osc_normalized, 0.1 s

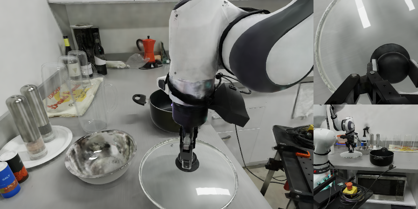R 477 177 103, -2 -2 -100, -14 99 -2, 47. Camera 416 508 425, 34 -82 -46, -93 -38 -2

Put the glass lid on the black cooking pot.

[0.030, -0.079, 0.121, -0.002, -0.002, -0.019, 0.86]
